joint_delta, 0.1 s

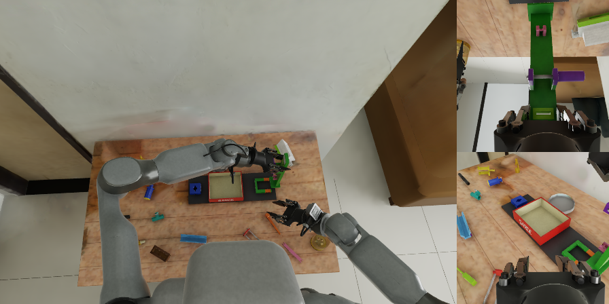R joints 42 -15 -99 130 53 -23 -24, 349 -201 158, 42 58 -70, 81 -58 0, 47. L joints 147 79 -94 -78 95 -3 -23, 496 -267 240, 2 -86 -51, 100 2 0, 40. Camera 48 -18 1272, 44 -2 -90, -4 -100 0

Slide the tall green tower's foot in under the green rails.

L518501489509514504497460
